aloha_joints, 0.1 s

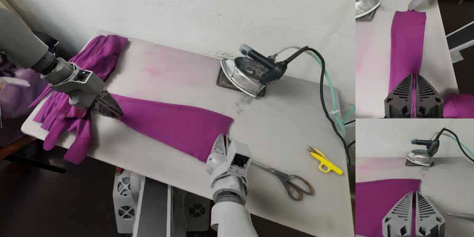R joints -121 -6 -11 -153 20 -44 -41, 217 -247 40, 74 -24 -62, -31 -95 0, 8. L joints 5 60 81 -100 -15 16 -71, 313 134 43, -13 -40 -91, -95 30 0, 8. Base. Camera 75 -72 552, 39 -2 -92, -2 -100 2
[0.084, 1.040, 1.408, -1.742, -0.267, 0.278, -1.234, 0.07, -2.110, -0.111, -0.190, -2.674, 0.354, -0.771, -0.722, 0.07, 0.000, 0.000, 0.000]

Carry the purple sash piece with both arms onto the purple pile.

[-0.017, 1.066, 1.478, -1.783, -0.324, 0.304, -1.236, 0.00, -2.092, -0.090, -0.200, -2.762, 0.369, -0.881, -0.763, 0.00, 0.000, 0.000, -0.001]
